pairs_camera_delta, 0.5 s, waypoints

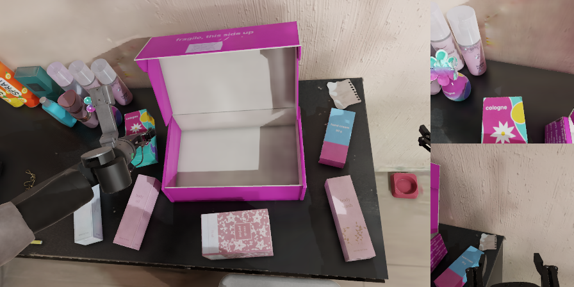R 435 -32 615, -13 -74 66, 96 -26 -10, 70. L -209 -24 885, 2 -27 96, 97 -23 -8, 62. Camera 838, -19 -41 -89

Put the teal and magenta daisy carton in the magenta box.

L: position x=-18 y=+27 z=-109 rotation rx=+2.2 ry=+3.5 rz=+6.1 grip=-6
